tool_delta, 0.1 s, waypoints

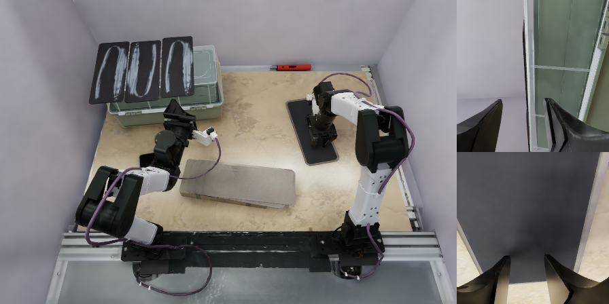R 306 943 544, 1 99 11, 99 -2 13, 39. L -189 753 572, 18 1 98, -1 100 -1, 47. Camera 966, -2 88 48, 100 3 0

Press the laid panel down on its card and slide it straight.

R502501514501502501499 L500500501499499501501
